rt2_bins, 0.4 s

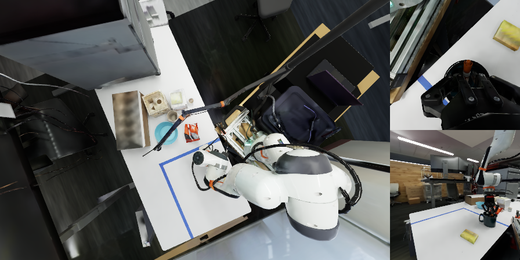R 144 233 86, -40 -18 -90, -40 92 -1, 26. Camera 377 223 1081, 3 -2 -100, -70 -71 0

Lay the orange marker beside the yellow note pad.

0 128 128 129 128 127 128 180
